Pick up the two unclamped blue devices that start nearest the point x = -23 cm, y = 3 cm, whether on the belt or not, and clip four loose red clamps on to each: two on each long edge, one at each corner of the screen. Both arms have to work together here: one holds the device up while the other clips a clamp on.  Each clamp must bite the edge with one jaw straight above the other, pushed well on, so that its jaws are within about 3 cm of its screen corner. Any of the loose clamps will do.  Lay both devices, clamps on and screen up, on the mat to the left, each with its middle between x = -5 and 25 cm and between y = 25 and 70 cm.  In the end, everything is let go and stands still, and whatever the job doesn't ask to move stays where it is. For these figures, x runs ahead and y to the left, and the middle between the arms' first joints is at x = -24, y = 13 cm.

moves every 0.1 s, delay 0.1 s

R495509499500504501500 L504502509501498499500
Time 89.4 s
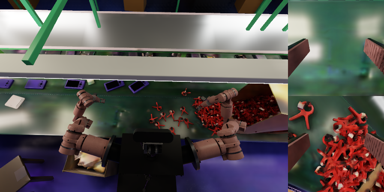C561 R624773380501595531577479560081e652745329 L405774384503596529600498497082e379748338

R491519496499508502500 L505505518502494498500
R479535491499515505500 L510509535504490496500
R470548487499521508500e484529471 L513512549505487494500e501497504
R464552480498521510500e481531464 L510515557507486495500e503497505
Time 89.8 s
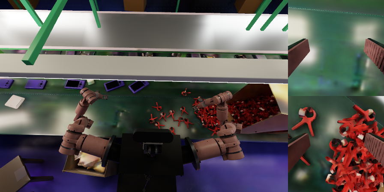C561 R615786379500595532590486541081e646753323 L412777399507594534599490509082e382748339

R463551476498521510500 L506517561508486498500
R466541477499517509500 L503519562509488500500
R472531479499512507500 L499518563511490501500
R484517487499507504500 L496518563512492504500
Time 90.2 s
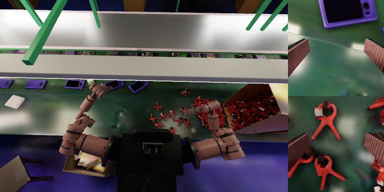C561 R601802372496595532599498517081e637763310 L415784427502587549596484524082e386748342

R494508491498502502500 L495519563512494506500
R499503496 L499519562514498509500
R501502497 L502519562515501512500
R500502497 L509518552513506512500
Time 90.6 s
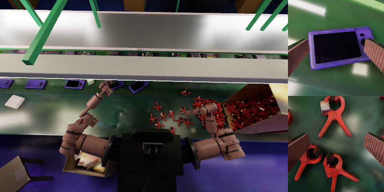C561 R599804371495595531599500515081e635765306 L417792455491574567596490524082e392747345

R500502497 L513516544512509512500
R501501497e507497502 L509512527508507509500
R501501497e508497502 L505508512503504505500
R501501499 L500504505501501502500
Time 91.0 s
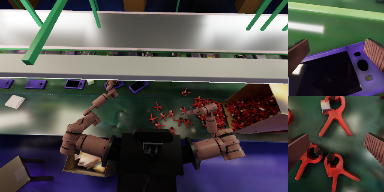C561 R599804370495595531599500515081e636765306 L423796468491564577599499513082e398746347

L496502501
L496501500
L495501499
L495501499
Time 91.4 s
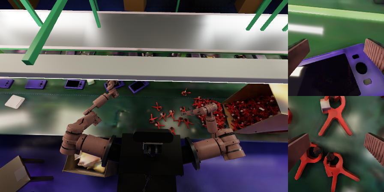C561 R600804370495595531599500515081e636764306 L423797469491563577599499513082e398745348

L495501499
L497501499
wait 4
R499505501 L497504504499499500468
R499509502 L494508508498498500468
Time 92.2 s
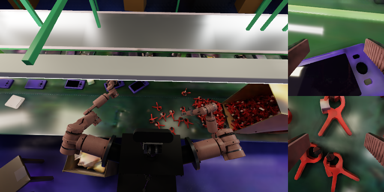C561 R599805371495595531599500515081e636764306 L422798469489564576599500514074e400743349

R498515503 L491512514496496499476
R497520505 L489517518494494499494
R497519504500499500500 L492517515496495499500
R498517503 L496516510498497499500
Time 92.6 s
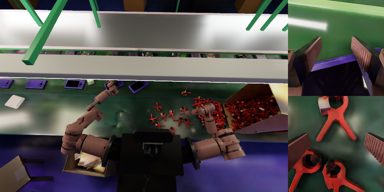C561 R598812373495595532599500515081e636765303 L418804475485568571598499521049e406737355

R499512502 L498514502
R499507501 L501509497
R500501500500500500480 L503506491
R501497499500500500480 L505503486499502500500
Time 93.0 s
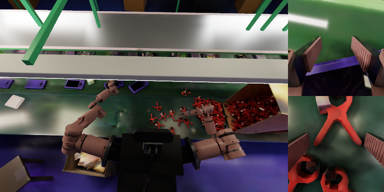C561 R598815373495595531599500515077e636766302 L418809474485569570598499522049e408735356

R500491499500500500485 L507502479495504499500
R500486499 L507502474492505498500
R495475501499501502460 L508503466486506497507
R489467502499503504460 L508504459480506497507
